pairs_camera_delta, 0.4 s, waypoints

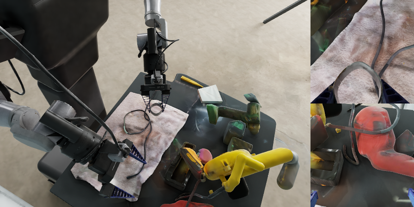R -51 221 653, 79 54 29, -30 76 -58, 103. L 4 28 898, 4 100 -1, -100 4 -3, 52. Camera 804, 0 -62 -79

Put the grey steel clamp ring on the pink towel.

L: position x=-91 y=+116 z=-63 rotation rx=-0.3 ry=+14.3 rz=+18.2 grip=-41
